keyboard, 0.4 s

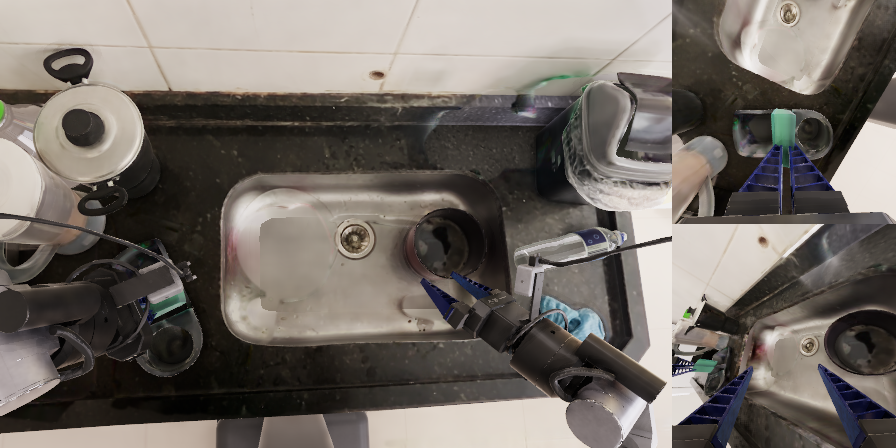R 259 743 53, -57 50 65, 75 63 17, 95. L -196 717 6, 26 96 12, 47 -1 -88, 11. Camera 1004, 11 98 19, 99 -11 0

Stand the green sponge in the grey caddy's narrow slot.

R> d87 f2 w14 k17 e18 j4 L> a14 r2 s5 e4 j1 x11
